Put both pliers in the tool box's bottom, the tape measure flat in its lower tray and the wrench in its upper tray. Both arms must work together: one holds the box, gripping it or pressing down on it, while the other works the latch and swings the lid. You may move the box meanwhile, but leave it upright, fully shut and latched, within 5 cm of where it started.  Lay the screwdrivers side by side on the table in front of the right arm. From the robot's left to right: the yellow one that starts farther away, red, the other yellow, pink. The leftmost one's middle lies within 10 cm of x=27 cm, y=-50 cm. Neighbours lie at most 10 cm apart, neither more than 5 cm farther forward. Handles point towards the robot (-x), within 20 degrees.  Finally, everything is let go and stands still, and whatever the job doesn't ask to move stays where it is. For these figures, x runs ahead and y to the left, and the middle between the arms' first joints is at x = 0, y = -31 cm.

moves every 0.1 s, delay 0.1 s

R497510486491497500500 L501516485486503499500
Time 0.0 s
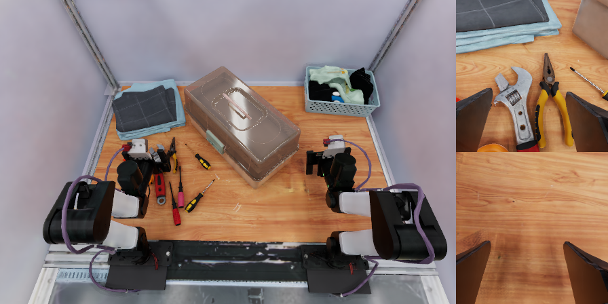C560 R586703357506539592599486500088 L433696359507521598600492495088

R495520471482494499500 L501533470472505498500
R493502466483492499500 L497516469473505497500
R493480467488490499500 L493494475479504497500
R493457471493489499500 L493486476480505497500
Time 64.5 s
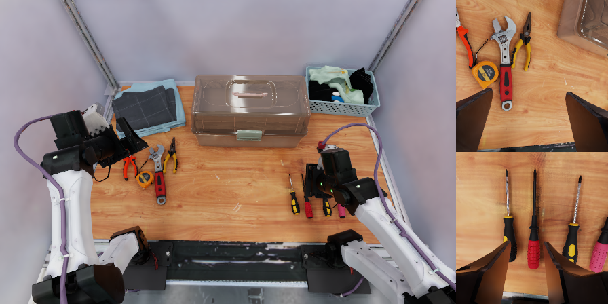C560 R565690326490583555599510502038 L435661340520566572586452519087

R483454541504497497489 L570498536515471466494
R482452543506496497493 L572494537516471464500
R481449545507496497488 L572491536516471462500
R481450546507495496493 L573490535515472461500
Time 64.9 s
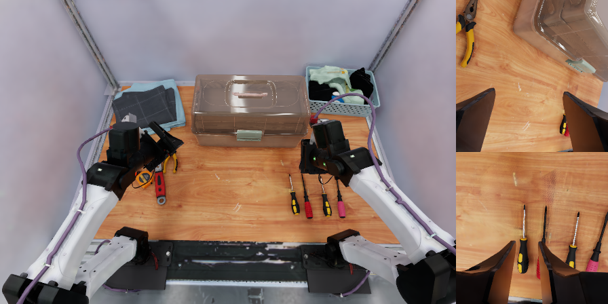C560 R559676340490580560600508506025 L463667345527555579566430526082

R481453546506495496488 L572494533513472461500
R481454546506495496492 L572497531511473462500
R479454548507495496489 L571502528509474464495
R477454549508494497494 L570505525508475466495
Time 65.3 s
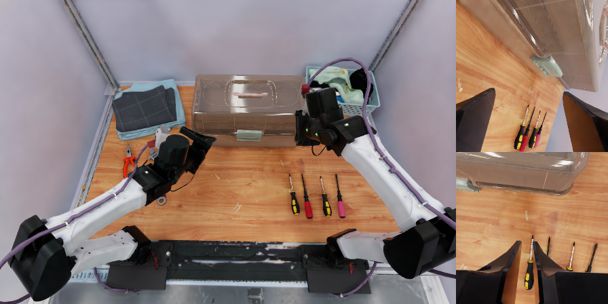C560 R553661357490575566599505510012 L489674349528546584541415533080

R477458551508494498494 L566510520507478471495
R478463552509495499500 L565508517506482476500
R484481546506496499495 L552494517508486480500
R490496540504498499500 L539484516508488483500
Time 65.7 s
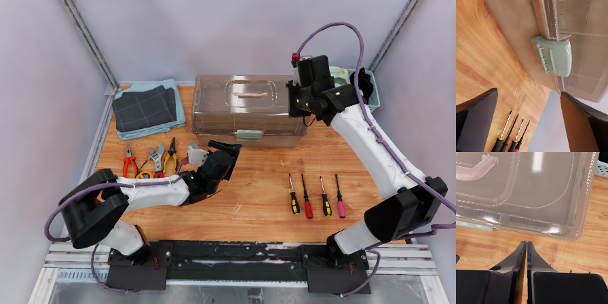C560 R546650374487568572599502515000 L511687351525544586524411538076

R496509533 L518479514508490487500
R499512532501500501500 L507480511506492491500
R500508524 L502483508505493494500
R498504518503499503500 L501486506504495496500
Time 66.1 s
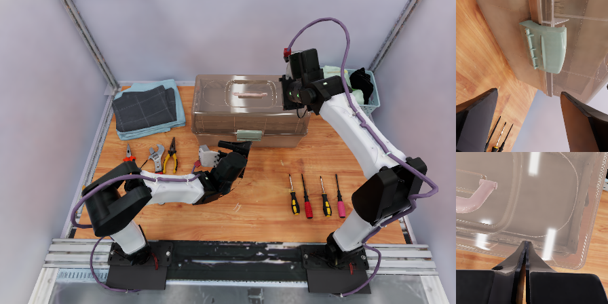C560 R546656382490570570599500514000 L515685353524539589514408537076

R495502510504498503500 L501487506504495496500
R494505506504498503500 L502488505504496497500
R494512501501498502500 L502490504504497497500
R496513497499498502500 L502493502503498499500
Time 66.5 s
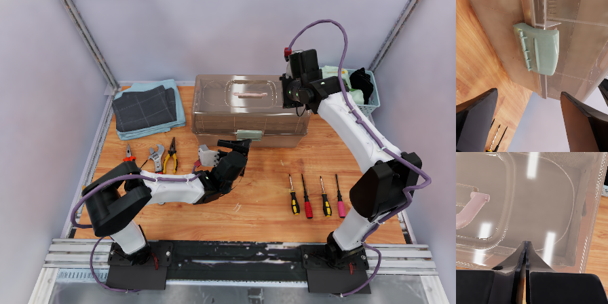C560 R546657385490567573599500514000 L515682354522536591511407535076

R497512495498498501500 L501498501
R498512494496498501500
R497512493496498500500
R498512493495498500500
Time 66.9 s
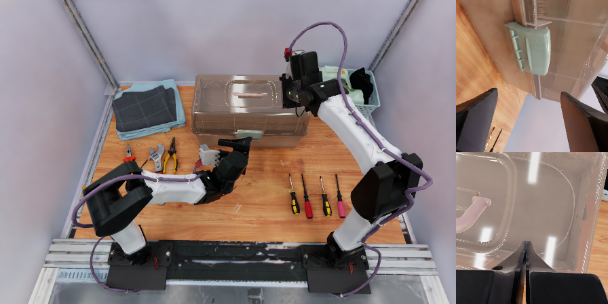C560 R546657386489566575599501514000 L515681355521534591510406533076

R498512493495498500500
R499512494495498500500
R498512494495498500500
R498512494496498500500
R498512494496498500500
R499512494496499500500
R499511494495499500500
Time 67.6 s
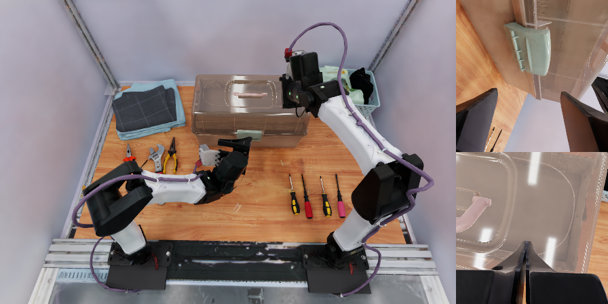C560 R546657386489565575599501514000 L515681355521534591510406533076

R499511494495499500500
R500511495495499500500
R500511495495500499500
R500511495495500499500
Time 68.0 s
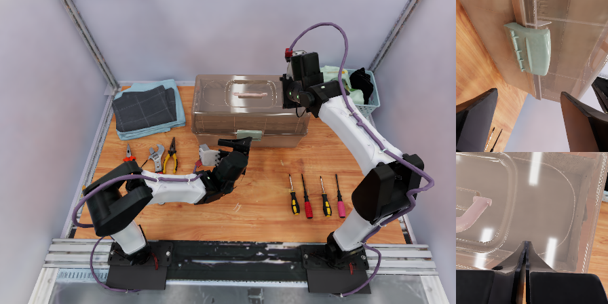C560 R546657386488565575599501515000 L515681355521534591510406533076

R500511495495500499500
R500511495495500499500
R500511495495500499500
R500511495495500499500
R500510495496500499500
R500510496496500499500
R500510496496500499500
R500510496496500499500
R500510496496500499500
R500510496496500499500
R500510496496500499500
R500509496496500499500
R500510496496500499500
R500510496496500499500
R500510496496500499500 L503501504500502499500
R500510496496500499500 L506501509500503499500
R500510496496500499500 L506503521
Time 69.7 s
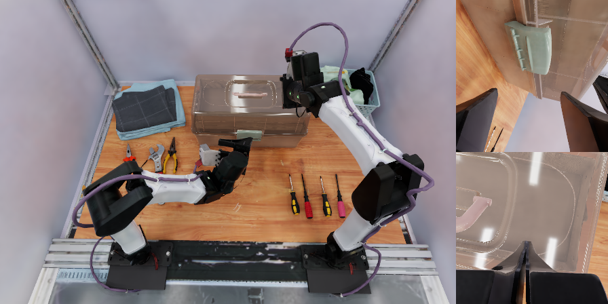C560 R546657386488565575599501515000 L516683354523536591512407534076

R500510496496500499500 L506501532
R500510496496500499500 L503499537502499497500
R500510496496500499500 L502498534502499497500
R500510496496500499500 L502495526503499496500
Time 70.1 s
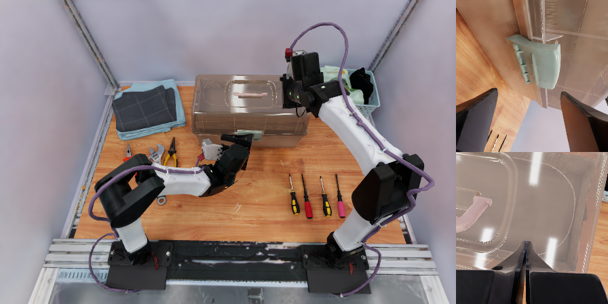C560 R546657386488565575599501515000 L517687363522538590513408536076

R500510496496500499500 L502492521504499495500
R500510496496500499500 L501493516504499495500
R500510496496500499500 L501495512504499495500
R500510496496500499500 L500501508504499496500
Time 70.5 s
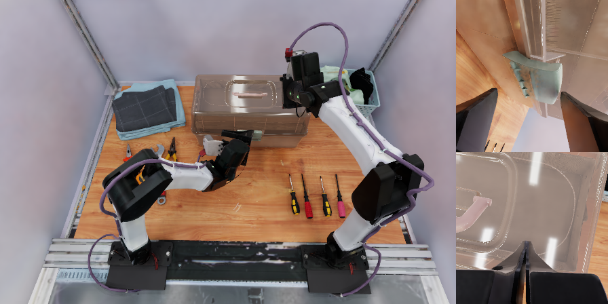C560 R546657386488565575599501515000 L518688366522537590512407535076

R500510496496500499500 L500506506503499496500
R500510496496500499500 L498510505502499497500
R500510496496500499500 L495514502501499499500
R500510496496500499500 L494513501
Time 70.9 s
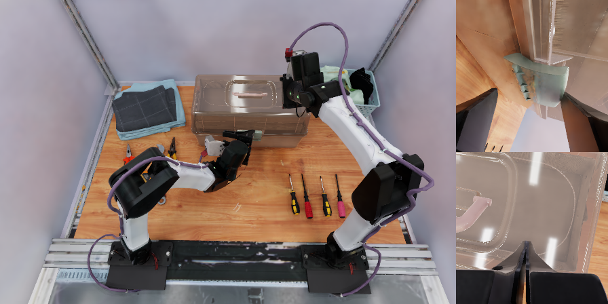C560 R546657386488565575599501515000 L519689368524534591509406533076

R500510496496500499500 L492513500
R500509496496500499500 L492512499
R500510496496500499500 L492512499
R500510496496500499500 L491513499
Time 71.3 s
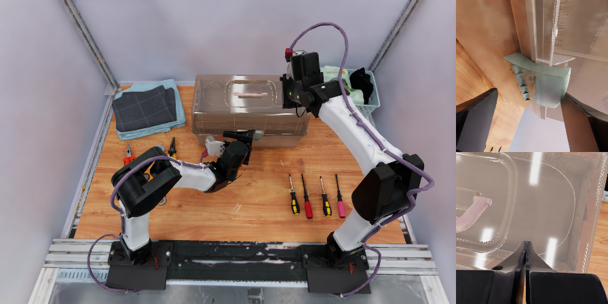C560 R546657386488565575599501515000 L519689368524533591509406532076

R500510496496500499500 L491513499498499502500
R500510496496500499500 L492512499498499502500
R500509496496500499500 L492512499498499503500
R500510496496500499500 L493512499497499503500
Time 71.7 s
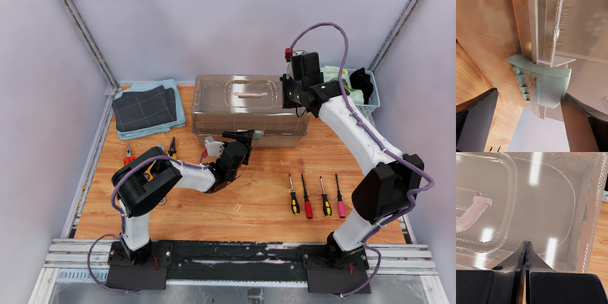C560 R546657386488565575599501515000 L519689368524532592507405531076

R500510496496500499500 L494511499497499504500
R500510496496500499500 L495511499497499504500
R500510496496500499500 L495511499497499504500
R500510496496500499500 L495511499497499504500
R500510496496500499500 L495511499497499504500
R500510496496500499500 L495510499497499504500
R500510496496500499500 L496509499498499503500
R500510496496500499500 L496509499498499503500
R500510496496500499500 L496509499498499503500
R500510496496500499500 L496509499498499503500
R500510496496500499500 L496509499498499503500
R500510496496500499500 L496508499498499503500
R500509496496500499500 L496508499498499503500
R500510496496500499500 L496508499498500503500
R500510496496500499500 L496508499498500503500
R500510496496500499500 L497508499498500503500
R500510496496500499500 L496508499498500503500
R500510496496500499500 L495508495498499503500
R500510496496500499500 L494508491499498502500
R500510496496500499500 L494508486499498502500
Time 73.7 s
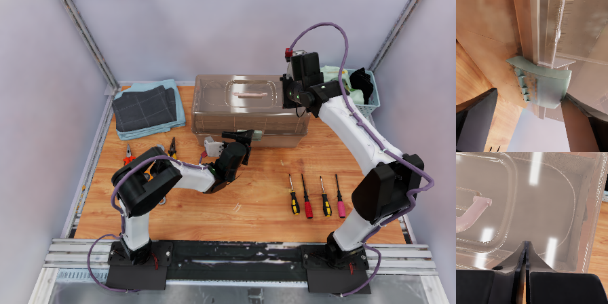C560 R546657386488565575599501515000 L519689368524532592506405531076

R500510496496500499500 L494508480499498502500
R500510496496500499500 L495509475499498503500
R500510496496500499500 L495510473499498503500
R500510496496500499500 L496514472500499503500
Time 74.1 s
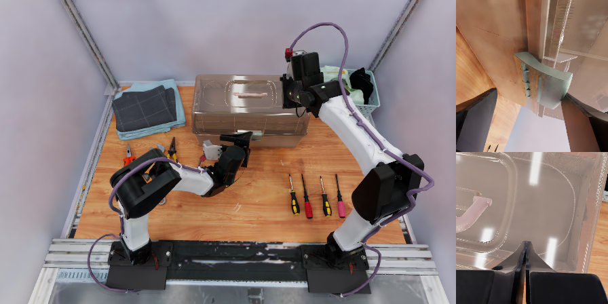C560 R546657386488565575599501515000 L517690364522531592504405531077

R500510496496500499500 L498515474
R500510496496500499500 L510486481509501494500
R500510496496500499500 L524455487518503486500
R500510496496500499500 L527453491522505485500
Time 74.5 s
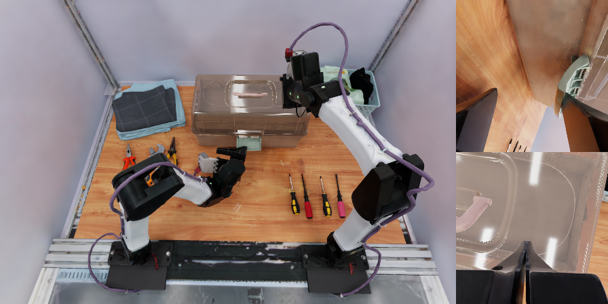C560 R546657386488565575599501515000 L511701357516538591515408536076

R500510496496500499500 L529453493524506486500
R500510496496500499500 L530457495522507486504
R500510496496500499500 L531459495518507487500
R500510496496500499500 L531459494515508487500
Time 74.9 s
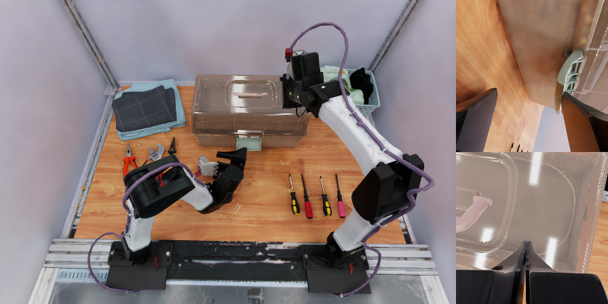C560 R546657386488565575599501515000 L511701357514527595516404525080

R500510496496500499500 L531457493512509486500
R500510496496500499500 L530457493511509486500
R500510496496500499500 L530458493510509486500
R500509496496500499500 L530458493510509485500
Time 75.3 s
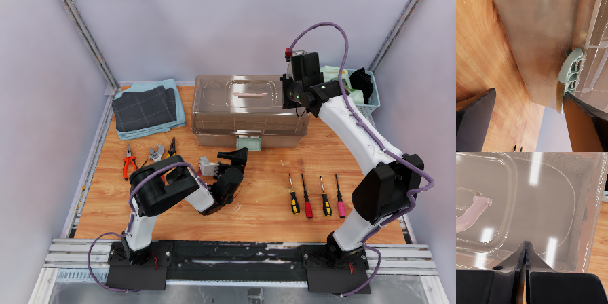C560 R546657386488565575599501515000 L512701357514525596517404523080

R500510496496500499500 L530458492510509485500
R500510496496500499500 L528459494509508485500
R500510496496500499500 L521460499509505484500
R500509496496500499500 L512460507509500484500
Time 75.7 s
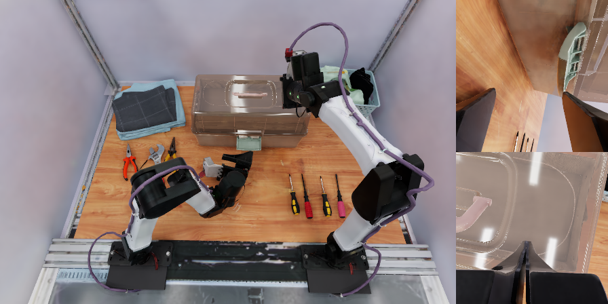C560 R546657386488565575599501515000 L517701352523525594520404521080

R500510496496500499500 L507461510508498484500
R500510496496500499500 L504465510507497486500
R500509496496500499500 L501471508506497488500
R500510496496500499500 L500477505505498491500
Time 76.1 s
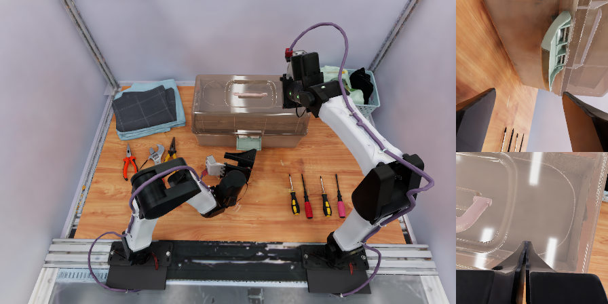C560 R546657386488565575599501515000 L520696354525520595513402517080

R500510496496500499500 L499481504504498492500
R500510496496500499500 L499486503502498495500
R500509496496500499500 L498491503501498497500
R500510496496500499500 L497496502
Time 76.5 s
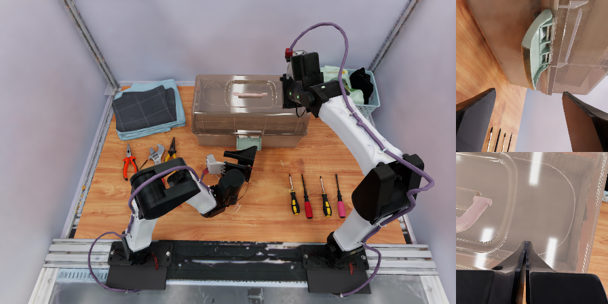C560 R546657386488565575599501515000 L520691354525515596507401513080

R500510496496500499500 L498501501
R500510496496500499500 L498504501
R500509496496500499500 L498505500
R500510496496500499500 L499505500
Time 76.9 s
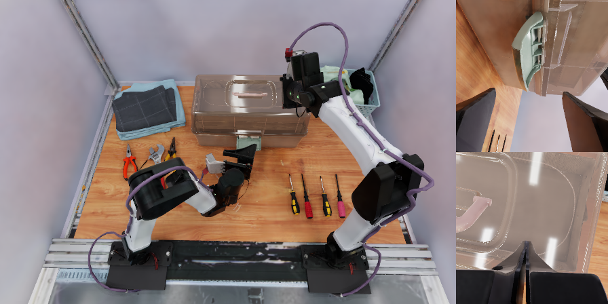C560 R546657386488565575599501515000 L520690355524514596505401513080

R500510496496500499500 L499505500
R500510496496500499500 L500505499
R500510496496500499500 L500505499
R500510496496500499500 L500505499
R500509496496500499500 L500505499
R500509496496500499500 L499506505499499502500
R500510496496500499500 L498508510499497502500
R500510496496500499500 L499508517499495501500
R500510496496500499500 L501509522499493501500
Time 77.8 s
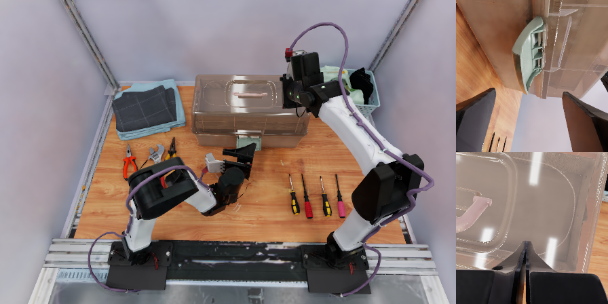C560 R546657386488565575599501515000 L520689357522514597504401513080

R500510496496500499500 L502512521499494502500
R500510496496500499500 L501515518499495503500
R500510496496500499500 L499514510498497503500
R500510496496500499500 L499514505498498503500
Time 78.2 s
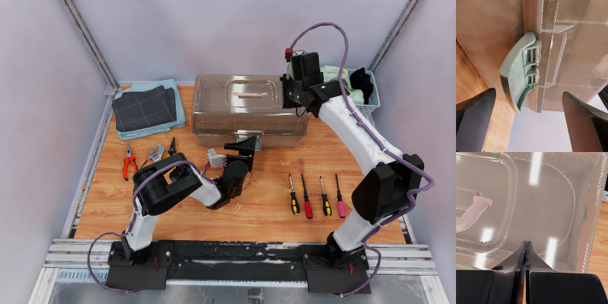C560 R546657386488565575599501515000 L520689363517513598503401513080

R500509496496500499500 L500512501498499503500
R500510496496500499500 L500511500
R500510496496500499500 L501510500
R500510496496500499500 L501510500
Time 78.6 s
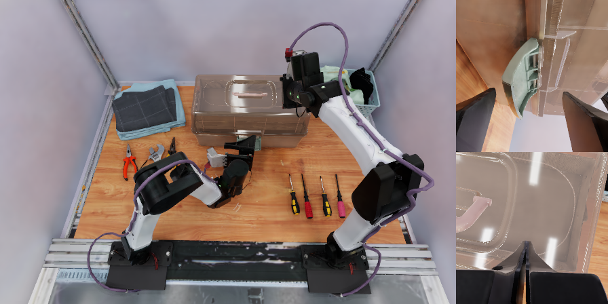C560 R546657386488565575599501515000 L520690363516514598503401513080

R500510496496500499500 L501510500499500502460
R500510496496500499500 L501508500499501501460
R500510496496500499500 L500504499500501501460
R500510496496500499500 L501500500500501500460
